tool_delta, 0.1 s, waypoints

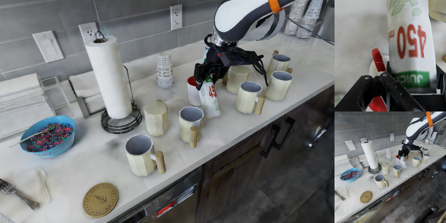R 123 394 598, -25 97 3, -87 -21 -45, 57. Camera 521, -3 65 76, 100 5 0

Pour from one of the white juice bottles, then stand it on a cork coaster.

R556521486512486482462
